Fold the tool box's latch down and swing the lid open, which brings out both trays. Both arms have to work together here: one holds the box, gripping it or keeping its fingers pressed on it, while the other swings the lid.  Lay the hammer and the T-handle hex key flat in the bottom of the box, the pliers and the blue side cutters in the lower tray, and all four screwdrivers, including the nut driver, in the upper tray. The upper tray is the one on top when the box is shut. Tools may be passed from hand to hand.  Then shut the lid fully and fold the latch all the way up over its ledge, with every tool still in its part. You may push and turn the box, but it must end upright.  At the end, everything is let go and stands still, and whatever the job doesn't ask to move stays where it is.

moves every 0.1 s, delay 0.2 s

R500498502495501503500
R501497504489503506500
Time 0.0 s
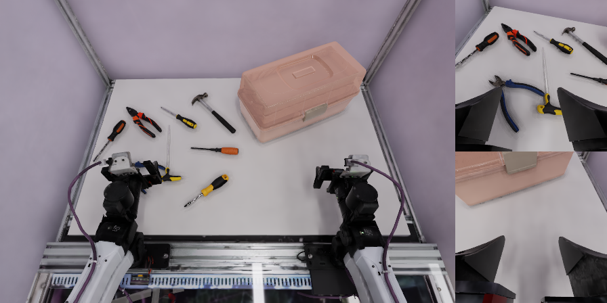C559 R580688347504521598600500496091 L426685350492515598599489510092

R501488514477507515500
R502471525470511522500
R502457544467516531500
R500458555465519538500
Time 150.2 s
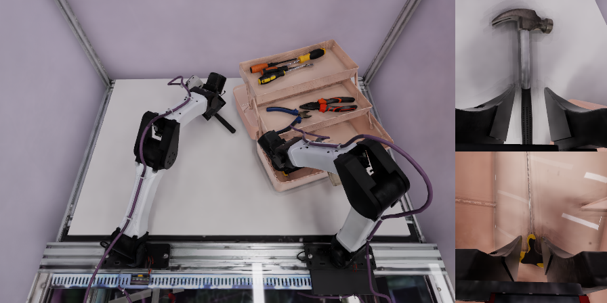C559 R555710365553570549536534413033 L480711426485576563572465560049

R500503498
R500504498
R500504498
R500503498
R500503498
R500503497
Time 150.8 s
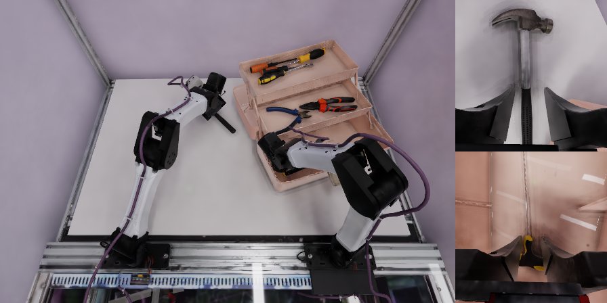C559 R555710365553569549537534413033 L480711426485576563572465560049

R500503497
R500503497
R500503497
R500503497
R500503498
R500503498
R500503498
R500495498 L499502500500500500475
R500487497 L498504501500500500475
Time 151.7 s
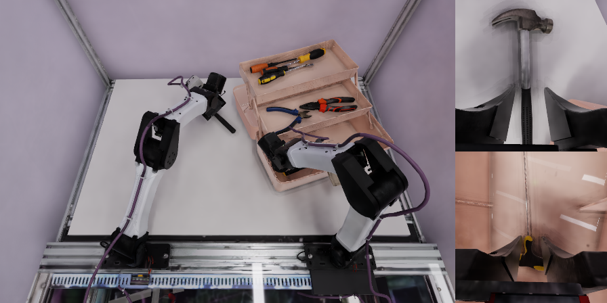C559 R555710365553569550537534413033 L480711426485576563572465560049

R500477498 L497504501500500500460
R499466498 L498503502500500500475
R499447499 L499501503501500500484
R496428504503500503500 L500500502501500500485
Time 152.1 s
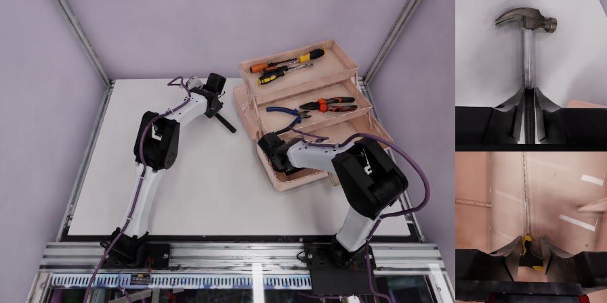C559 R556710363554570547538530412033 L480711426484577562572466560016

R495414507505501504500 L499500503501500500485
R496410506505501504500 L499500503501500500485
R500414501504501502500 L500500502
R503418496 L499500502
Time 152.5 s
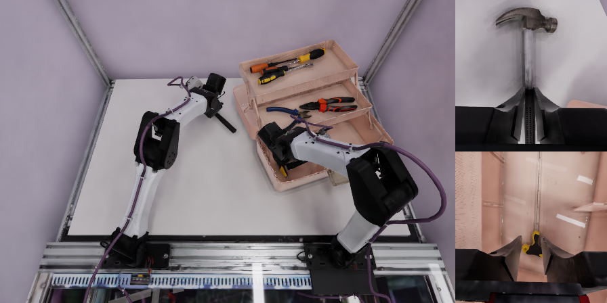C559 R554693365553570548538531413033 L480712426484577562572466560016

R502419494503500505500 L500490502
R500419493505500510500 L501480501
R492429491509497525500 L501466501
R485439488512494539500 L502451501502500500490
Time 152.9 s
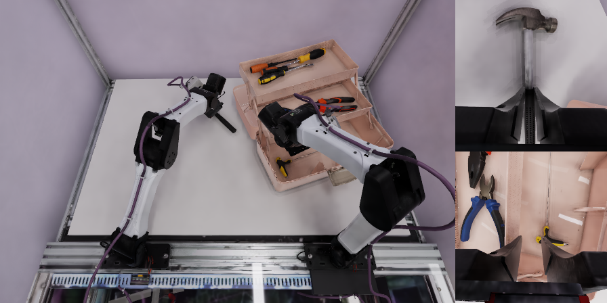C559 R553675366551571548537531413033 L480712426484577562572466560016

R478448487514489551500 L501431501506500497490
R469452490516484558500 L502415503511500494490
R457452494519476561538 L493400492515499487490
R448449497522469561538 L485380484519498481490
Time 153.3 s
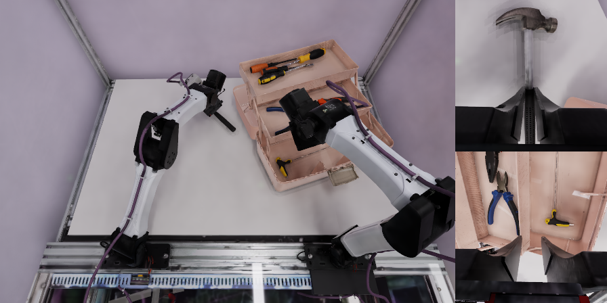C559 R552664360521582554525549416033 L479708425483578560572469561016

R445441496527462558528 L483369471524498475490
R444431492533457555500 L488364471530497470490
R446423486539451549500 L501373464534499467490
R448417478544447544500 L511385457534501466490
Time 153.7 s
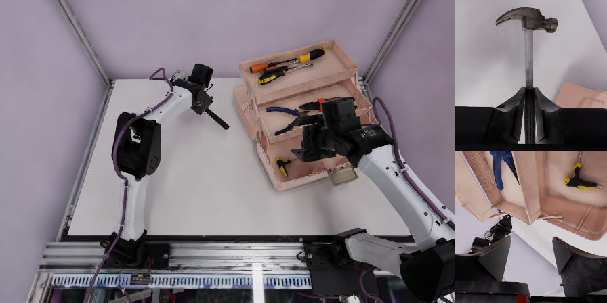C559 R543662358467573561510566426071 L470687414491576565566456561016

R452416470549444537500 L522397450535503464490
R456418461553443531500 L529401447536506462490
R462429459552448523500 L540403443538509460490
R469439458550454518500 L547402440539512458490
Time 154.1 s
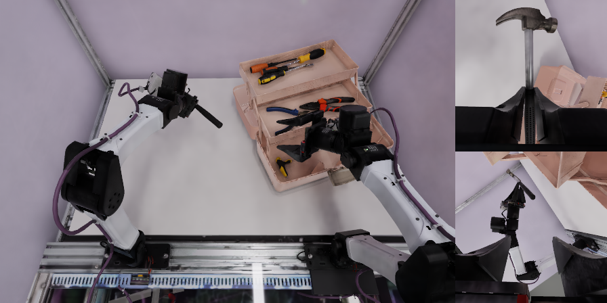C559 R532653355426539554505584446071 L467670398503563577553433552016

R478449462543464513500 L552404438539514455490
R483457465536472509500 L554406436538517453490
R491466473527481506500 L556410434534520451490
R496472479521488504500 L557411432532522450490
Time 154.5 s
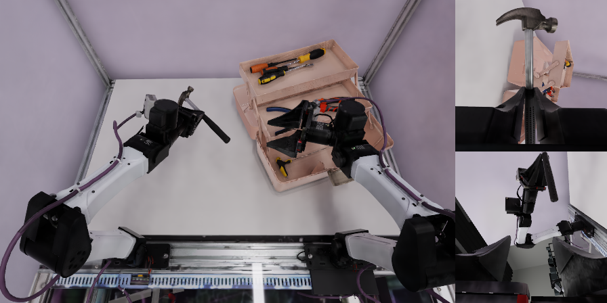C559 R522642349404508528503598480071 L478657375529536589532409527016

R498476485516492503500 L558414430527525450490
R499478488513494503500 L558415427525528450490
R499480489512496503500 L551420433520526454490
R499481490511496502500 L544426439517525458490
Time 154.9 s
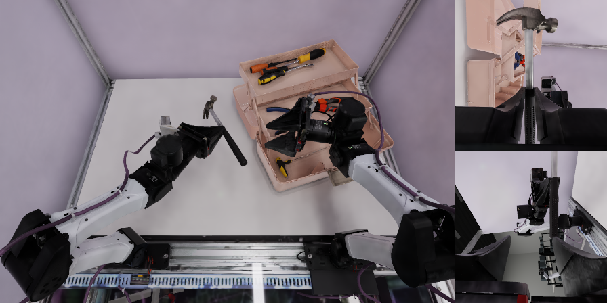C559 R521640346402504521502599489071 L496651356555510583505400509016

R499482491509497502500 L531435452513520465490
R499485492506498502500 L520441462511516470490
R499486495505499501500 L508445473510510475490
R500489497504500501500 L501448480509507479490
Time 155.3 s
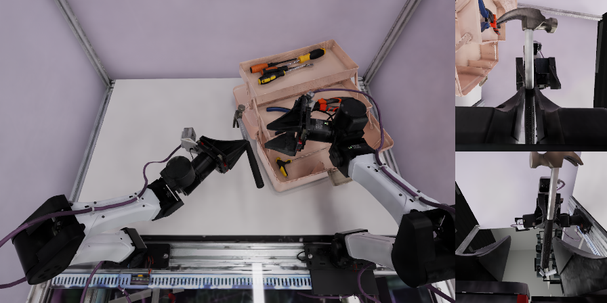C559 R521638344402502518501600495071 L510646343570492571484401504016

R500493500 L498453483508506482490
R500497502 L496458485507505484490
R500499503 L497461485507505486490
R500499502 L497463486507505487490
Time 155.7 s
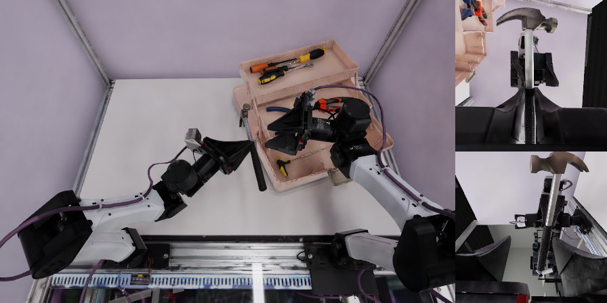C559 R521635343402500518500600499071 L511642342570485570477403502016

R500500502 L497465487506504488490
R500501502 L498469488506504490490
R500502502 L497474491505502492490
R500502502 L497481495504501494490
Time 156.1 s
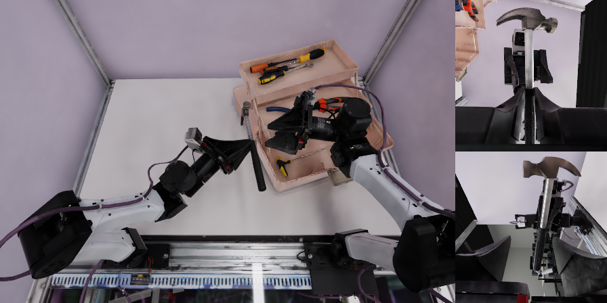C559 R521634343402500518500600500071 L511638340571480568472404501016

R500502502 L499489499502500497490
R500502502 L500496501
R500502501 L501500502
L502501502
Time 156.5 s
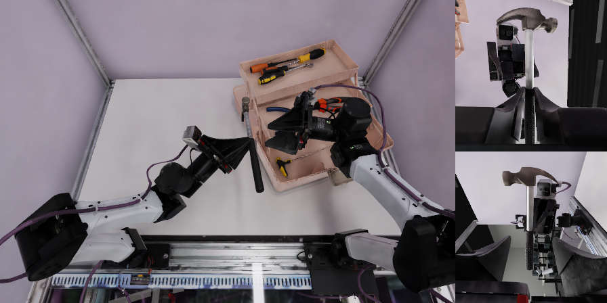C559 R521634343402500518500600499071 L510632338571472565465406498016

R500502501 L502501502
L502501502
L502501502
L501502502
L501504502
L501504502
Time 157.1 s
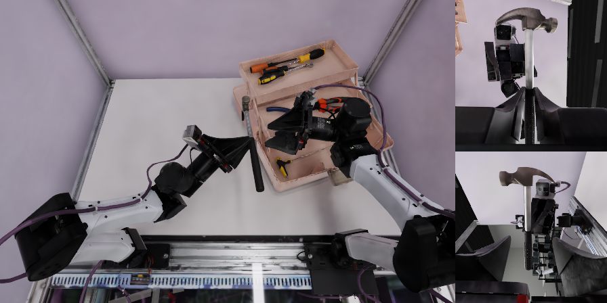C559 R521634343402500518500600499071 L510631338570472565465406497016

L500503501
hold
hold
hold
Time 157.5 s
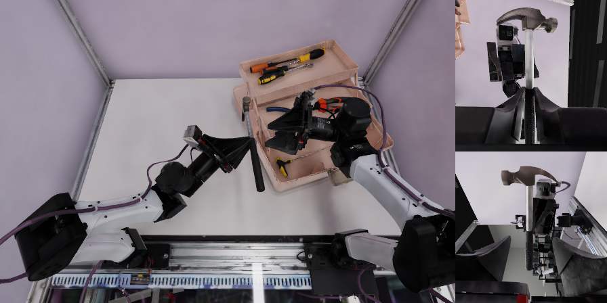C559 R521635343402500518500600499071 L510633338571473566466406498016

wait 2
R495499502
R489498504501499500500
R480496506502499501500
R475493508503499501500
R475492508504501501500
